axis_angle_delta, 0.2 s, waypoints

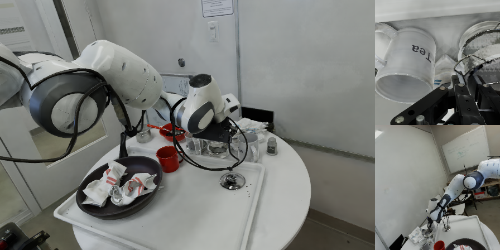R 855 -125 95, 48 5 -87, -9 100 1, 12. Camera 139 -517 585, 69 57 -45, 57 -81 -14

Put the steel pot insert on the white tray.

position: -3.5 -1.3 0.1; rotation: -0.50 0.79 0.36 0.2; gripper: 0.0
